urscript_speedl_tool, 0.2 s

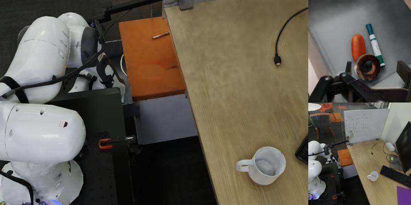R -198 1440 793, 23 83 52, 95 -8 -30, 78. Camera 1121, 0 88 47, 100 0 0

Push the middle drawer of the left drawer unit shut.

speedl(in_tool([0.003, 0.001, -0.005, 0.00, -0.02, 0.03]), a=5)
rq_move(39)
